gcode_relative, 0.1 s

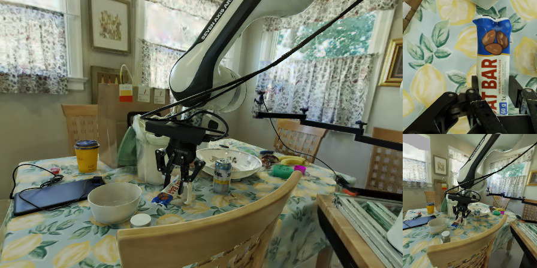R 565 -53 122, 12 11 -99, 98 -17 10, 39. Camera 424 453 384, 15 -97 -21, -98 -17 7

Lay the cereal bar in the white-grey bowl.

G91 G1 X20.0 Y1.0 Z2.7 A-2.6 B-0.4 C7.1 S0.3
